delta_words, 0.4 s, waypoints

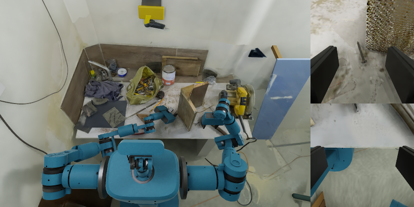R 370 1163 540, -2 100 -1, 100 2 0, 72. L 142 1258 703, 63 61 49, 61 1 -79, 49. Camera 1294, 0 85 53, 100 0 0

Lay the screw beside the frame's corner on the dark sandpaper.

R up 1 away 1 tipaway 0 L right 3 down 6 away 1 tipaway 0 close 30
